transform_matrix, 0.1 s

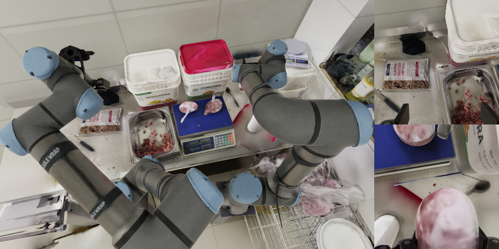R 546 -400 246, 16 12 -98, 99 -3 15, 63. L 368 306 516, 47 2 -88, 0 -100 -2, 87. Camera -167 -18 1122, 50 -3 -87, -8 -100 -1
right matrix: 0.011 0.988 0.156 0.546 0.992 -0.031 0.125 -0.400 0.128 0.153 -0.980 0.246; gripper: 0.063
left matrix: 0.880 0.002 0.475 0.368 -0.006 -1.000 0.015 0.306 0.475 -0.016 -0.880 0.516; gripper: 0.087

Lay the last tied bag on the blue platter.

right matrix: -0.004 0.988 0.155 0.523 0.993 -0.015 0.121 -0.292 0.122 0.155 -0.980 0.225; gripper: 0.023
left gripper: 0.088
